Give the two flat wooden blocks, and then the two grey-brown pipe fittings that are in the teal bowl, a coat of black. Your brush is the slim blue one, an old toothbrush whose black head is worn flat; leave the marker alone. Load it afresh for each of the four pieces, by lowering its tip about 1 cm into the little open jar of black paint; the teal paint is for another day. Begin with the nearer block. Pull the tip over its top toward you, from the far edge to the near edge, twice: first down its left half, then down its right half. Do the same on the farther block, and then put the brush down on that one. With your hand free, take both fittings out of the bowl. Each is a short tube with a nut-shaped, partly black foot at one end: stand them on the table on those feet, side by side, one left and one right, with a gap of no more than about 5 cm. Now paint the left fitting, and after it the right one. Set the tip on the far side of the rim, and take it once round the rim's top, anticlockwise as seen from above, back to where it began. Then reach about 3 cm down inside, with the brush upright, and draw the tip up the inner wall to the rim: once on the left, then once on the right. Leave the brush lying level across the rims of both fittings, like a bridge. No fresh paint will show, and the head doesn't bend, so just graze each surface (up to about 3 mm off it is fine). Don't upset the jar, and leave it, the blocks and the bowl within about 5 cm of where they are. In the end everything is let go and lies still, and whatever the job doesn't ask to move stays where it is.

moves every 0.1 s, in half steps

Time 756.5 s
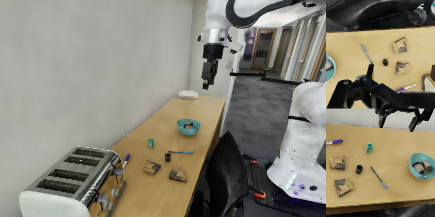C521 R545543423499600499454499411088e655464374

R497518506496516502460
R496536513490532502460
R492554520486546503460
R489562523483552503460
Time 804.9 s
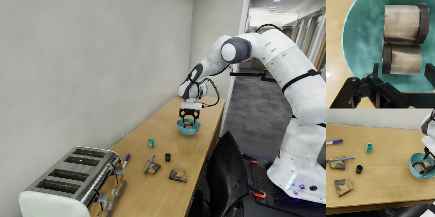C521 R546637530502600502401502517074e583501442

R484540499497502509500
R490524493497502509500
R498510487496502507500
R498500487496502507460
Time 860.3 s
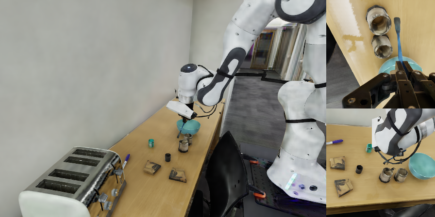C521 R531603471506592540418482554007e594466392

R501508490499496507493
R503506491499496504493
R503502494
hold
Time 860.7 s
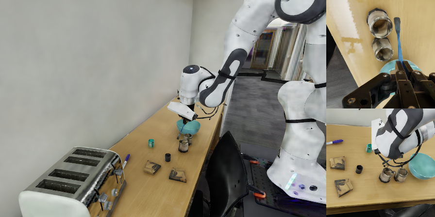C521 R531605470503592539417481553007e594466392

hold
R499496499
R500496497
R500496497
R498496496
R498498496
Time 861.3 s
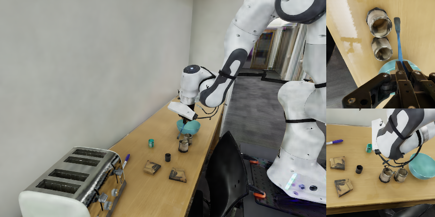C521 R531604470503592539417480552007e594466392

R500498497
hold
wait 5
R491492492498504493493
R480482484495506487493
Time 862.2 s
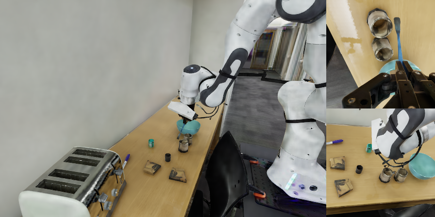C521 R531604469504592539417481553007e595465392

R481486488495506487493
R482490499497504492493
R492502509498500493493
R502510516
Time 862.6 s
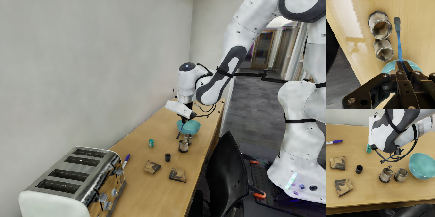C521 R530603468507592538418484555007e595465392

R502510516
R500510514
R497510511
R496510510
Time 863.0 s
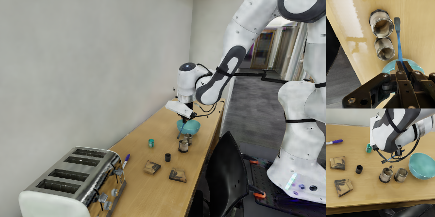C521 R530603468508593537418485555007e595465392

R496508510
R495504509
R496502507
R497500503
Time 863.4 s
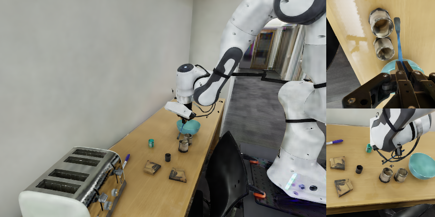C521 R530604470509592537417486555007e592467392

hold
hold
hold
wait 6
R515506522499502499493
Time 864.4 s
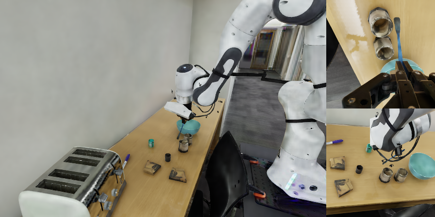C521 R530604470510592538417486555007e592467392

R528516546497504497493
R530522550497506494493
R522526546498506493493
R506522531501502493493
